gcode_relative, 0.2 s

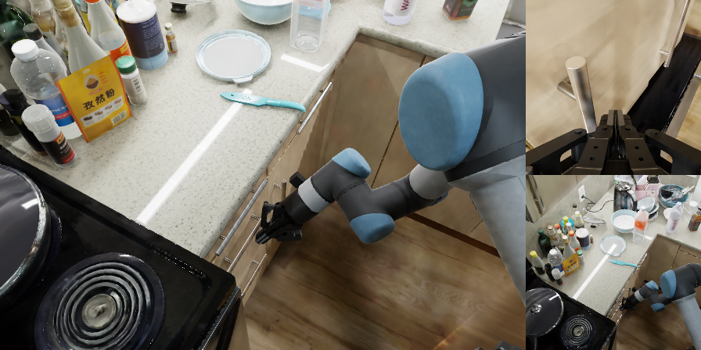R 626 201 -219, 17 71 -69, -74 -37 -56, 1. Camera 277 438 651, 47 -32 -82, -57 -82 0

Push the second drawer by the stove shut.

G91 G1 X-9.6 Y-5.2 Z7.4 A1.0 B-3.6 C-0.9 S25.2
